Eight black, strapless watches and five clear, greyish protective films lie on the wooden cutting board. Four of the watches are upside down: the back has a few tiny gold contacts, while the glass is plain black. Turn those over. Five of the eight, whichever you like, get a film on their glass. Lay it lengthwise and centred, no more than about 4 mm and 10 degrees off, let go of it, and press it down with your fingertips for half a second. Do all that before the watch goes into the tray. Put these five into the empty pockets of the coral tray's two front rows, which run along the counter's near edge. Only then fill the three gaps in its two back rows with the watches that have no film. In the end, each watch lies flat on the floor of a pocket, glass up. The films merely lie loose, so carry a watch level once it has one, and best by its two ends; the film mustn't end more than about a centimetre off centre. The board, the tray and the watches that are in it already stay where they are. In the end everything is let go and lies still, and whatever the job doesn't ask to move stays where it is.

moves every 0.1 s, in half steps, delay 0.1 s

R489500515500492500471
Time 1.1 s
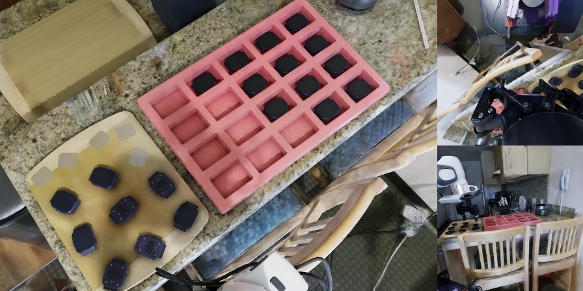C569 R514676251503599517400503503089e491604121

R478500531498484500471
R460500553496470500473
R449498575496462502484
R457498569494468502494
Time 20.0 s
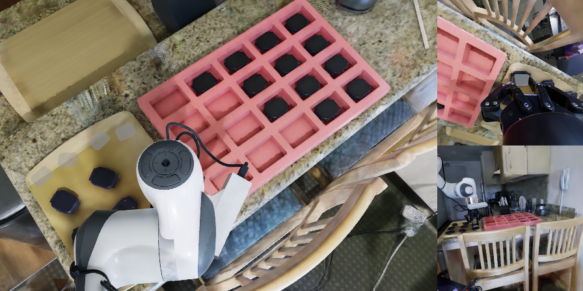C569 R488697287500600500456500410042e497585176

hold
R498502502
hold
hold
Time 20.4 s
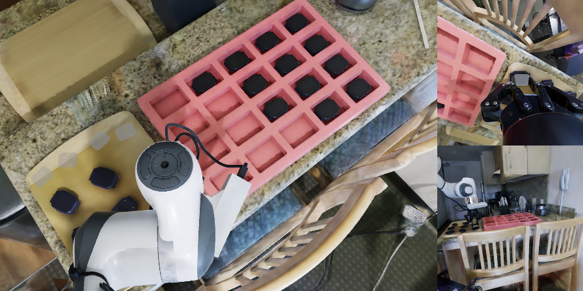C569 R487697287500600500456500410042e497585176

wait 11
R498504504
R498510504
R498512502
R498510502
R496506500
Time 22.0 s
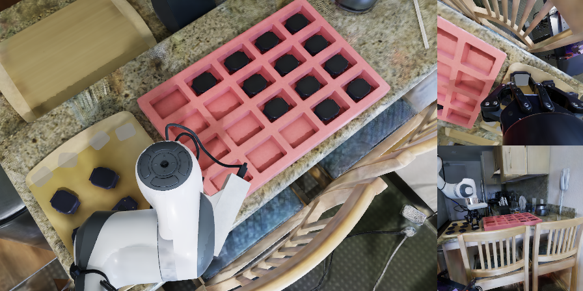C569 R487698287500600500456500410042e496586177

R496502500
hold
hold
hold
R498500498500500500514
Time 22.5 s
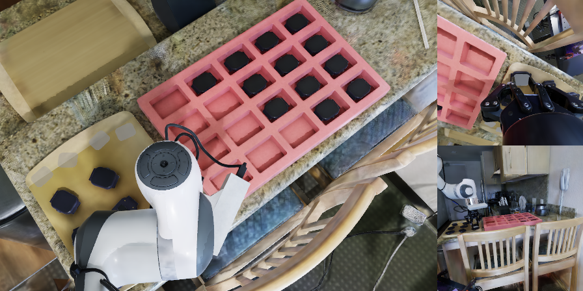C569 R487699287500600500456500410042e496586177

R498498498500500500510
R498494498500500500510
R498488498
R500488498
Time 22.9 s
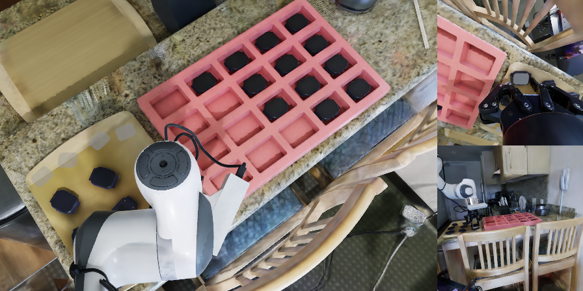C569 R487699287500600500456500410052e496586177

R500488498
R500490496
R500492496
R500492494
R500492494
R500494494
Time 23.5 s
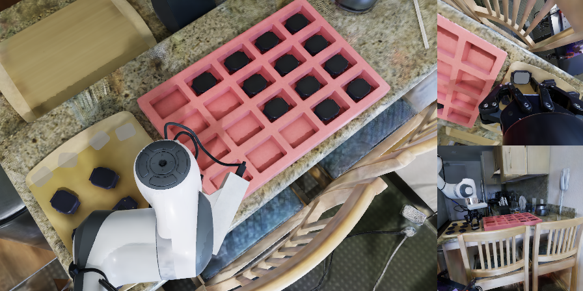C569 R487698288500600501456501410052e496586177

R500496494
R500498494
hold
hold
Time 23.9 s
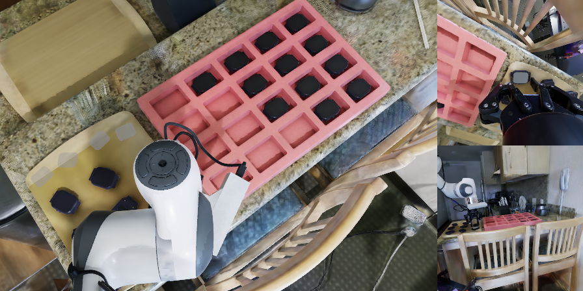C569 R487697287500600500456500410052e496585176

hold
hold
hold
R504502500500500500467
R506506500500500500467
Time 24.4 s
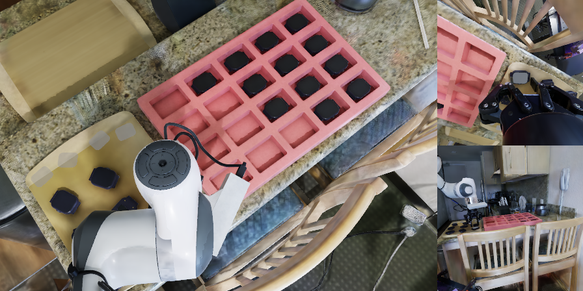C569 R487697287500600500456500410051e496585176

R506512500500500500469
R506520500500500500479
R506528500500500500489
R506534502
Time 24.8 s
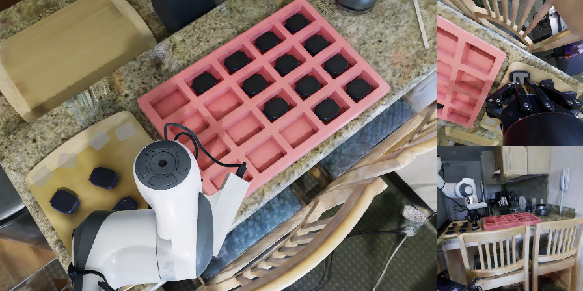C569 R487698287500600500456500410018e496585176

R506540504
R506542506
R506536506
R506534506
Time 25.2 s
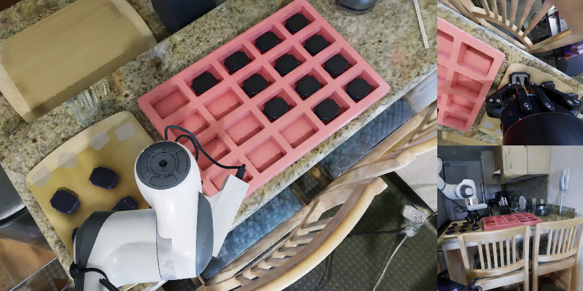C569 R487700286500600498456499410018e496586178

R506534506
R506534506
R506534506
R506534506
R506534506
R506534506
R506518506
R506502506
R506490506
R506478506
R506480506
R506484504
R506492502
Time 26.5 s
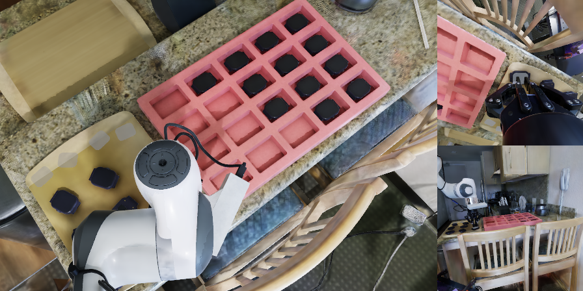C569 R487698287500600500456500410018e496586177

R506498500
R506500500
R506500500
R506500500
R506500500
R504500500
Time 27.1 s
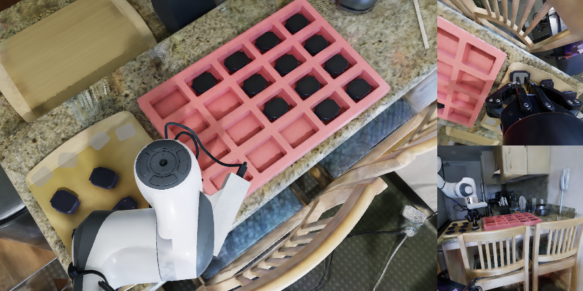C569 R487697287500600500456500410018e496585176

hold
hold
hold
R502502502500498500540
R500504502500498500540
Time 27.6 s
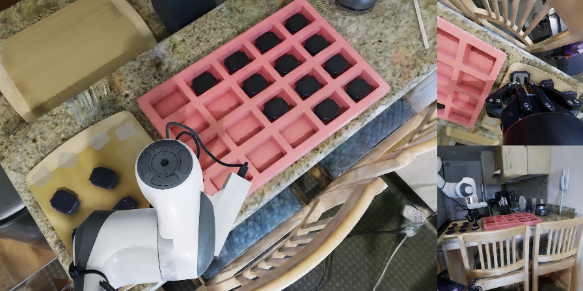C569 R488697287500600500455500410019e496585176

R500510502500498500540
R500514502500498500540
R500522502500498500535
R500528502500498500526
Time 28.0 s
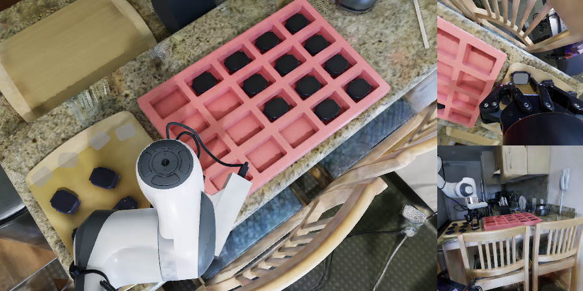C569 R488697287500600500456500410054e496585176

R498530502500498500516
R498532504502498500507
R498534504
R498534506
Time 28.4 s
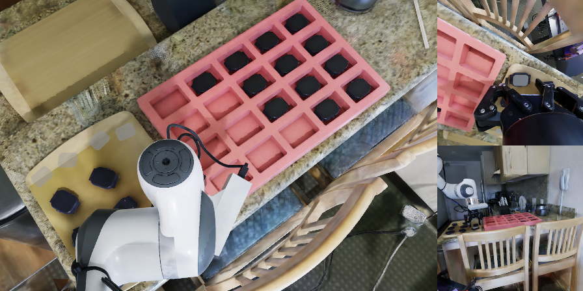C569 R488699287500600498456499410075e496586178

R498528506
R498522506
R498516506
R498514506
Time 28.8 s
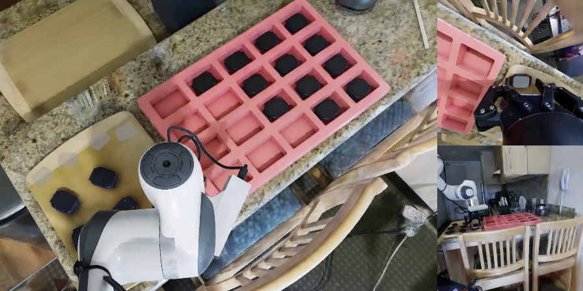C569 R488701287501600498456499410075e496586179

R496512504
R496508502
R496504502
hold
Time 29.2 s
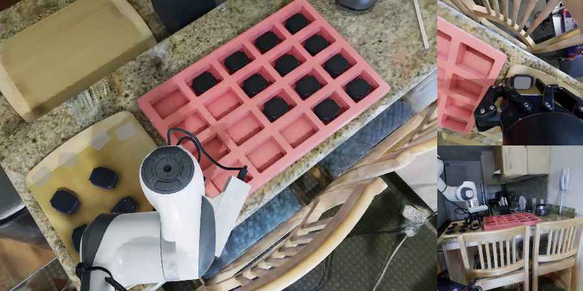C569 R488703287500600500457500410075e496586179

hold
hold
R498500500500500500479
R498500500500502500479
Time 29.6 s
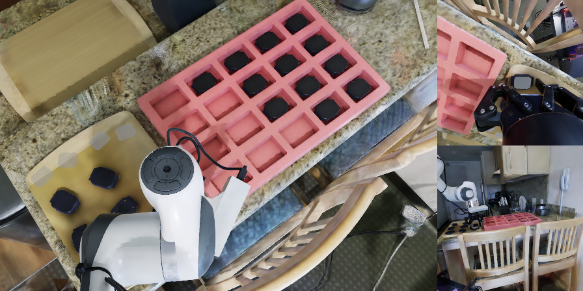C569 R488703287500600500457500410075e496586179

R498500500500502500481
R500500500500502500492
R500500500500502500494
R500500500500502500494
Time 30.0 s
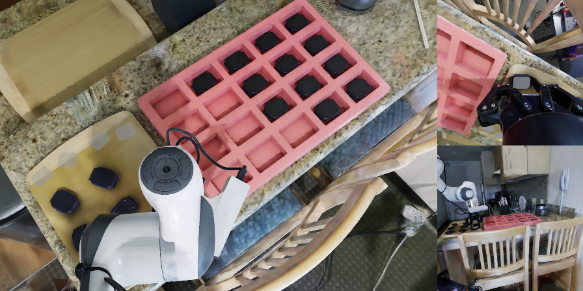C569 R488703287500600500457500410061e496586179

R500500500500502500494
hold
hold
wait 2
R500480500
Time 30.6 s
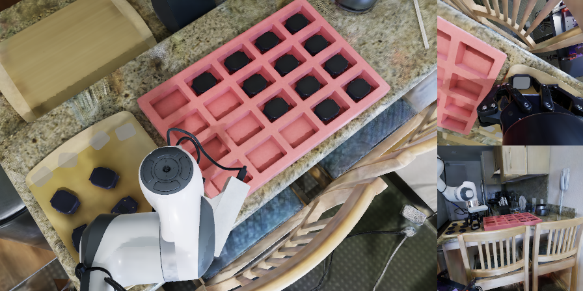C569 R488703287500600500456500410061e496586179

R500462500500502500490
R517438515500516500490
R536418527498528500490
R559428540496536500490
